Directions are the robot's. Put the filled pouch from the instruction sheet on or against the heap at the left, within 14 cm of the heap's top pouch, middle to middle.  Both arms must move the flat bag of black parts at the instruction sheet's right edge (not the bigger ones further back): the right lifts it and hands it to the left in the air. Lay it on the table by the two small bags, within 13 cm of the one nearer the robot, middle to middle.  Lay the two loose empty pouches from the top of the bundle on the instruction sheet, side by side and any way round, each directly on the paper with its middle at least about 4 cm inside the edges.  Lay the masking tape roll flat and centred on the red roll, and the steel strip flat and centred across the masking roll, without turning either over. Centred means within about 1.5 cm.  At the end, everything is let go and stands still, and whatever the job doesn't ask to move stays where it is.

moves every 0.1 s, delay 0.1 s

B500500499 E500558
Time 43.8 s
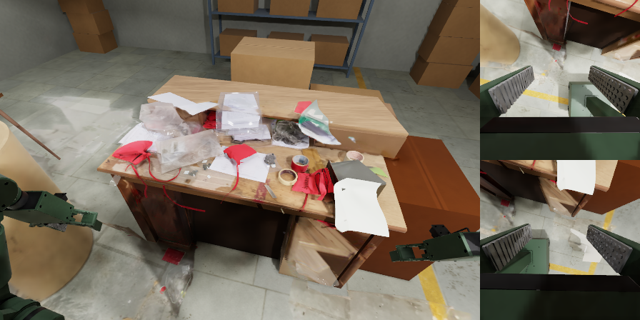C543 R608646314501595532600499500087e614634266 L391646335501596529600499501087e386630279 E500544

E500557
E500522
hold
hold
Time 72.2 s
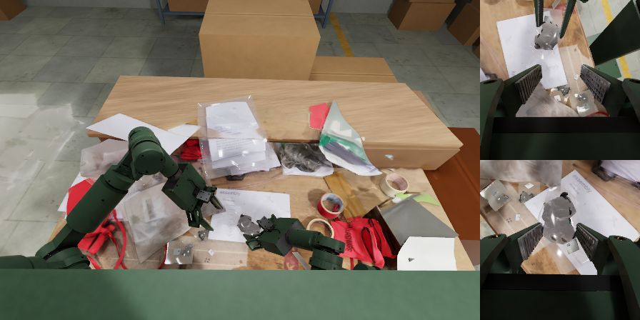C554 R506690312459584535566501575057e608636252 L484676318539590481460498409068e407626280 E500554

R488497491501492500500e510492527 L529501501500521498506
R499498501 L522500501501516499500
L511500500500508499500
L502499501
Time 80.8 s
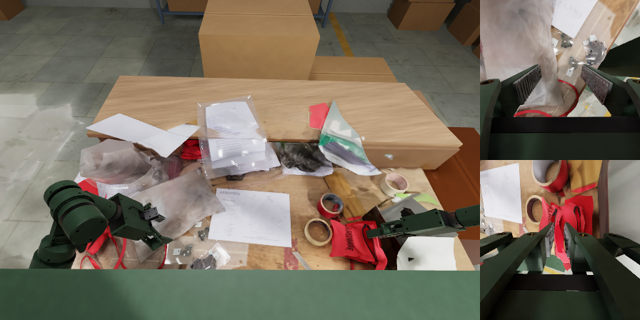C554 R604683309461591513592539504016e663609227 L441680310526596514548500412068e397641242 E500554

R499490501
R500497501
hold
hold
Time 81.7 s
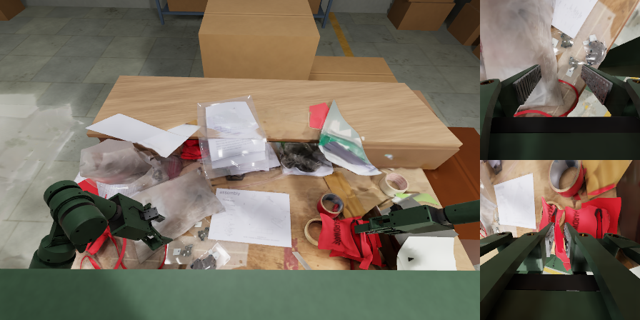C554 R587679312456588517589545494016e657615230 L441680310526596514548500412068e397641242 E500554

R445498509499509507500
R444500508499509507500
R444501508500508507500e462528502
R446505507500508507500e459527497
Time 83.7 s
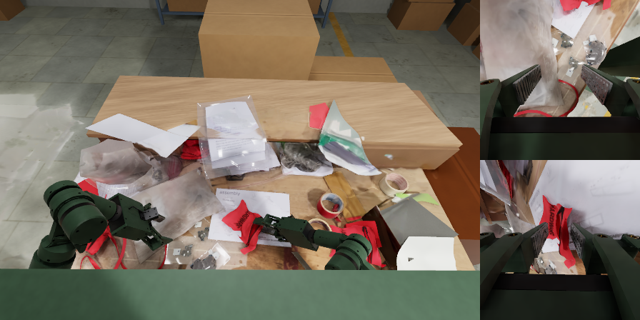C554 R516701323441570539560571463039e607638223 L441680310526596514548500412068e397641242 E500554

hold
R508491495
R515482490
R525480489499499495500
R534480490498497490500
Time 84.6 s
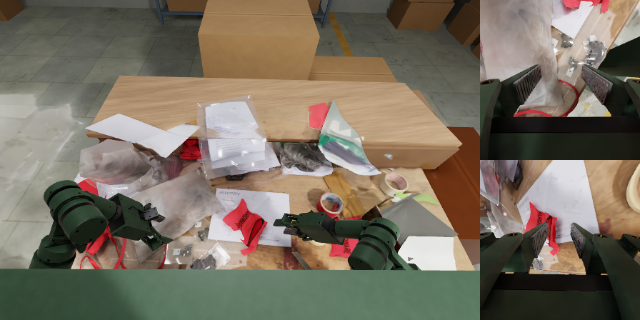C554 R535692318457585530578552464039e613638231 L441680310526596514548500412068e397641242 E500554

R528495505496494483496
R528495505496495483500e490498535
R529495506497494483495e489497532
R527496505497494484500
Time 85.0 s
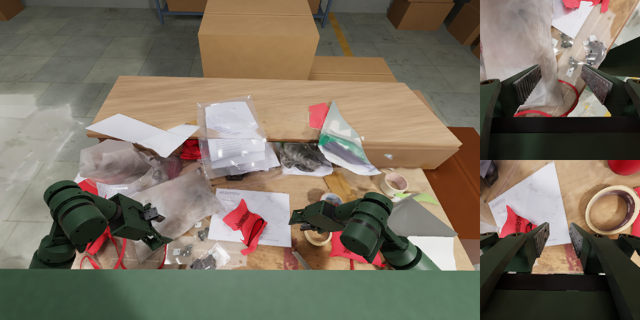C554 R549691320479595522591527469035e610637247 L441680310526596514548500412068e397641242 E500554

R528496505496495484500
R528496505496494484500
R518507504498496489500
R508518503499498495500
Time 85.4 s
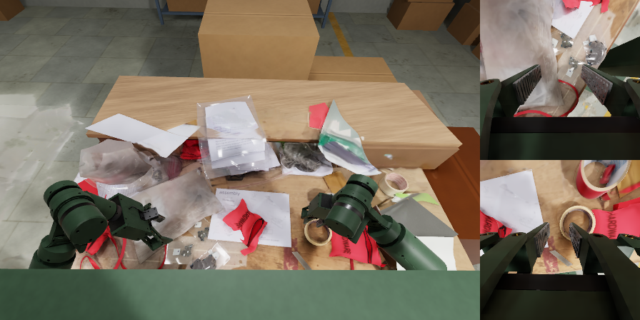C554 R560690321501599515597503476034e607635259 L441680310526596514548500412068e397641242 E500554

R504512500
R502503499
hold
hold
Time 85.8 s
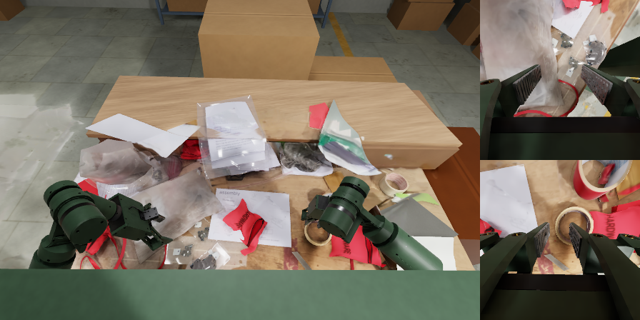C554 R562694322504599515597500477034e608635259 L441680310526596514548500412068e397641242 E500554

hold
R498511500
R496522500
R497525499
R498523499
R500521499
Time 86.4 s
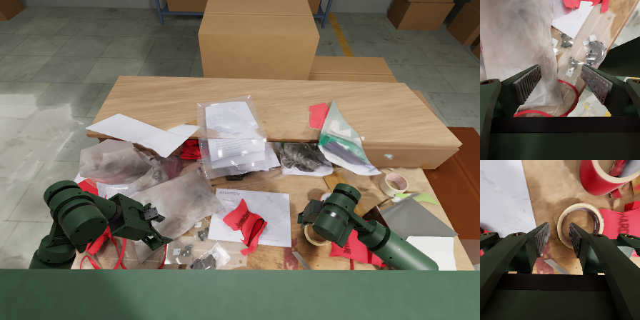C554 R560703322503599515597500478034e608635257 L441680310526596514548500412068e397641242 E500554

R500520499
R501511499500500499495
R501503500500500500495
R500500500500501500489
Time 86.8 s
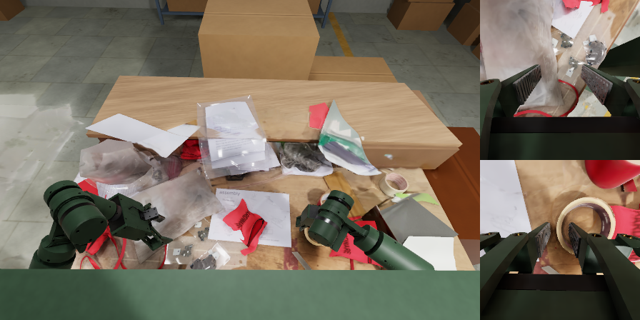C554 R560709322504599515597500478029e608636255 L441680310526596514548500412068e397641242 E500554

R500500500500501500489
R500500500500500500489
R500500500500500500491
R500500500500500500492
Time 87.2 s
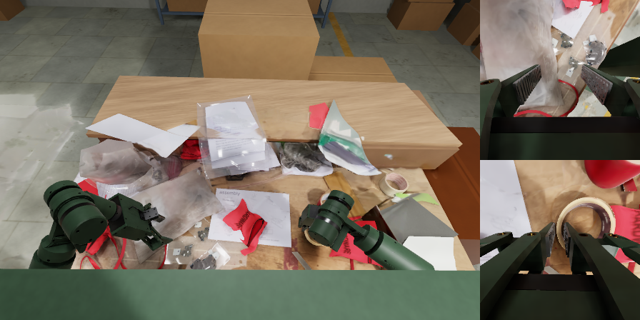C554 R560709322504599515597500477014e608636255 L441680310526596514548500412068e397641242 E500554

R500500500500500500494
R500500500500500500495
R500500500500500500495
R500500500500500500495
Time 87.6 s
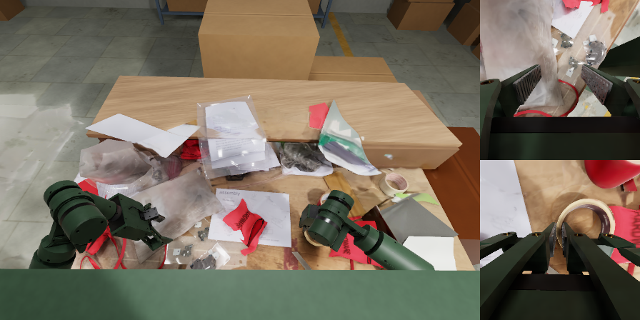C554 R560709322504599515597500477009e608636255 L441680310526596514548500412068e397641242 E500554

R500500500500500500505
R500491500
R500482500
R499475501
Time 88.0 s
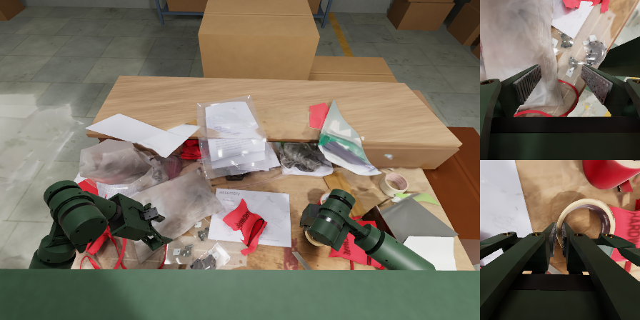C554 R561706322504599515597499477009e608636256 L441680310526596514548500412068e397641242 E500554

R499470501
R499473502
R499478502
R499489501
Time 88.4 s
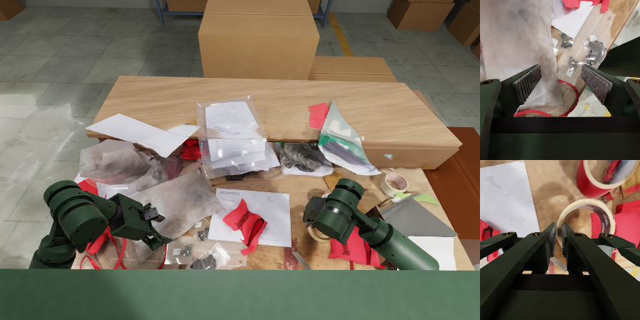C554 R561695322504599515597499477009e606635259 L441680310526596514548500412068e397641242 E500554

R499497501
hold
hold
R507500511
R514500522
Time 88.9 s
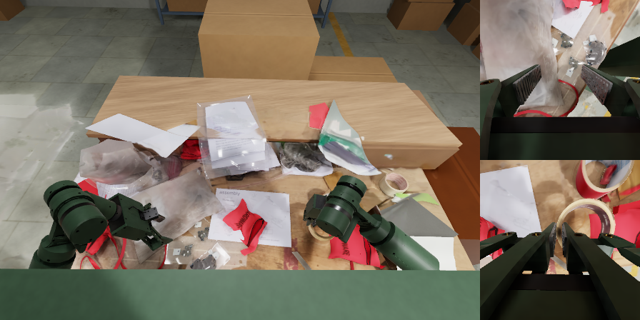C554 R561693323504599515597500477009e606634261 L441680310526596514548500412068e397641242 E500554

R522499533
R526499541
R525499540
R524499536
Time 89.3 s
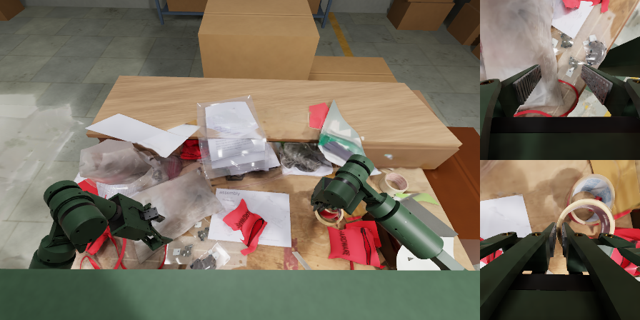C554 R570693337504599515597500477009e610631268 L441680310526596514548500412069e397641242 E500554

R517500525
R510502515
R504505507
R501507501
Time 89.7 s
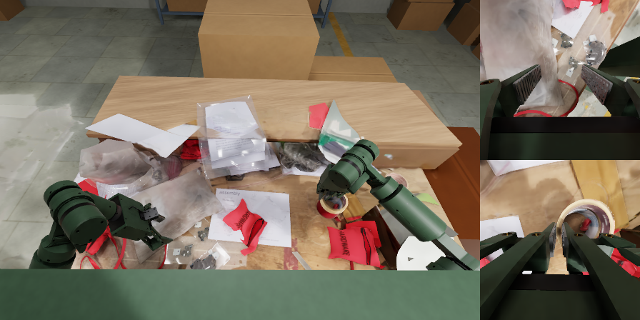C554 R576694347504599515597500477009e612628273 L441680310526596514548500412069e397641242 E500554

R501505500500500500520
R501503500500500500520
R500501500500500500516
hold
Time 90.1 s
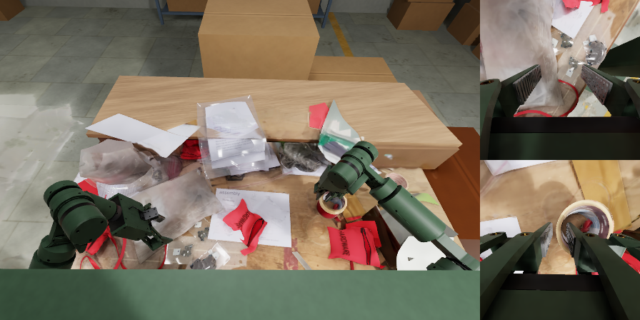C554 R576696347504599515597500477026e612628273 L441680310526596514548500412069e397641242 E500554

hold
hold
R500487499
R500473499
R509473487499497498500
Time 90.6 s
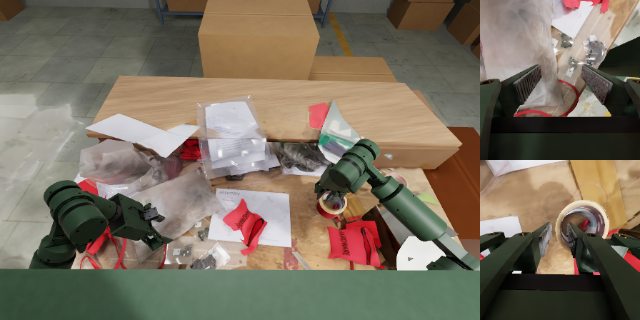C554 R576692346504599515597499477027e613628273 L441680310526596514548500412069e397641242 E500554

R518476472497495496500
R524487463496494495507
R528495458496492495507
R528499456495492495509
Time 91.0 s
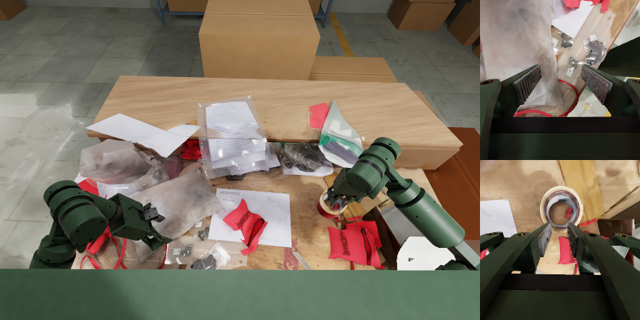C554 R585684334509599511599492485030e618628270 L441680310526596514548500412069e397641242 E500554

R528499455495493494506
R528498456496493494507
R529498456496493494505
R528498456495493494507
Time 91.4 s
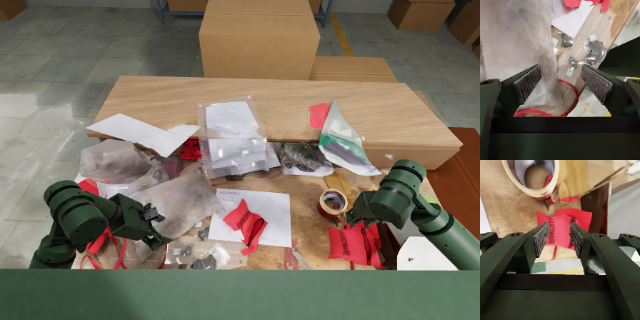C554 R599683312518598505598482499038e628630259 L441680310526596514548500412069e397641242 E500554

R528498456495492494506
R519509471497495496505
R509520485499498498500e508501478
R504512493e502502487
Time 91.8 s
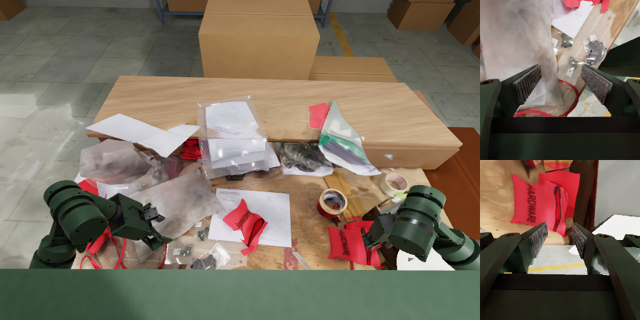C554 R607685300524597502597476507042e634630250 L441680310526596514548500412069e397641242 E500554

R501503497
hold
hold
R503514500
R506528500
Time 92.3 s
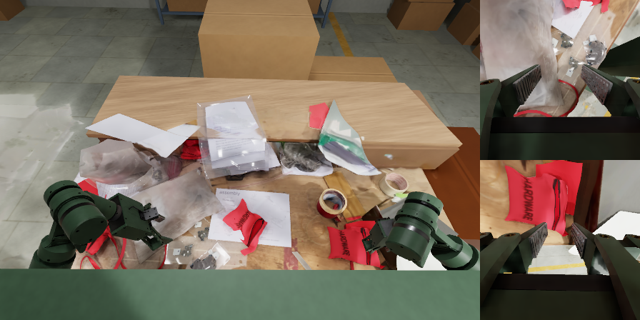C554 R607688299524597502597476507042e635630247 L441680310525596514548500412069e397641242 E500554

R508530498
R508529499
R507526499
R506522499
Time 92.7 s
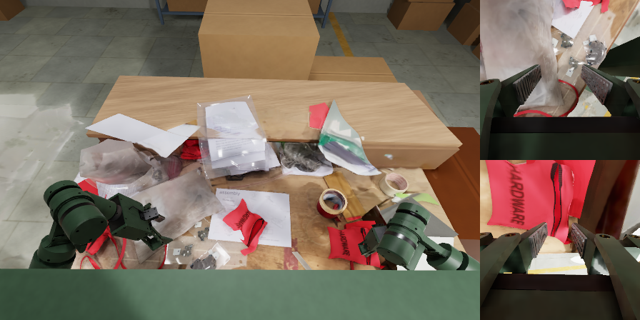C554 R610701299524597502597476507042e638629241 L441680310526596514548500412069e397641242 E500554

R500517497501500505500
R494513495502500509500
R491509493502501512500
R488507493502502514500
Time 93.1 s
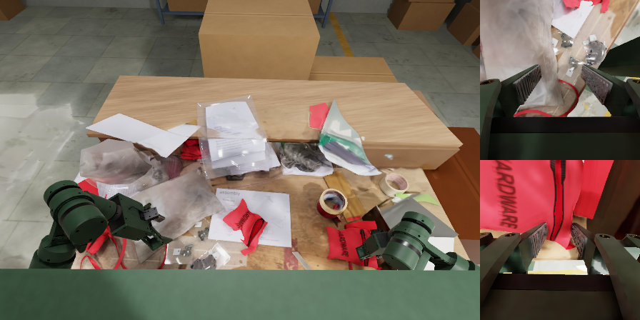C554 R609708298514599504599486507042e642627235 L441680310525596514548500412069e397641242 E500554

R490504495500502515500
R490501497499502517500
R491500499500504517500
R491500498500504517500
